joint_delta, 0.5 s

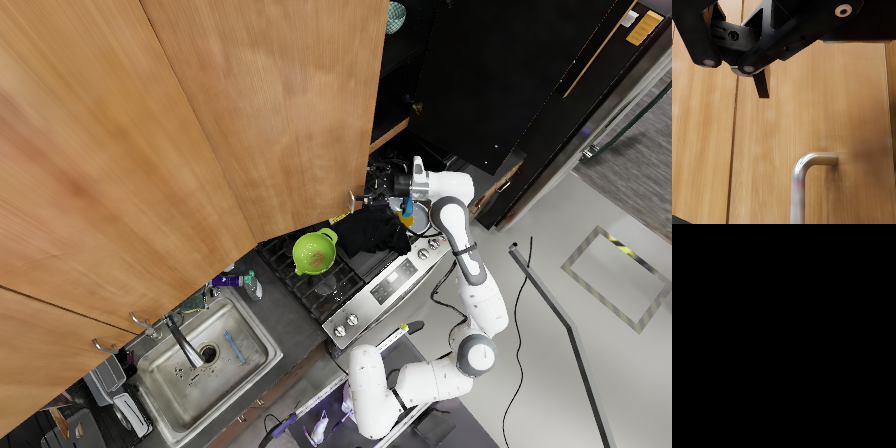R joints 58 -81 -67 -103 -4 114 -65, 472 -324 831, 69 71 -13, 72 -69 1, 89. Camera 30 103 1817, 34 -27 -90, -62 -79 0

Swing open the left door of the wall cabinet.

R388488537407523452516500
